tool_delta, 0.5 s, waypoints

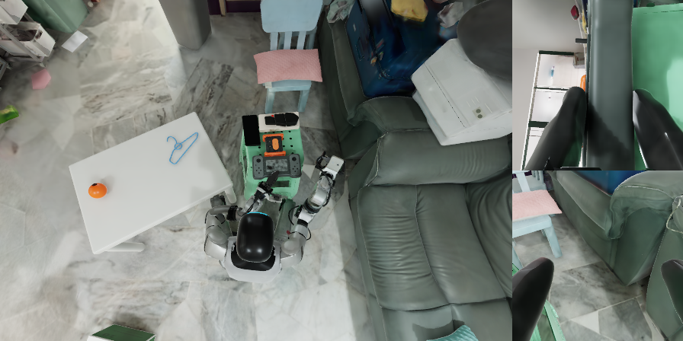R 343 890 375, 45 28 85, 88 -1 -47, 78. L 99 931 312, 62 -7 78, 4 100 6, 33. Camera 1549, 1 94 34, 100 -1 0

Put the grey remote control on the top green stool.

R500500500500500500500 L480510523498500499467
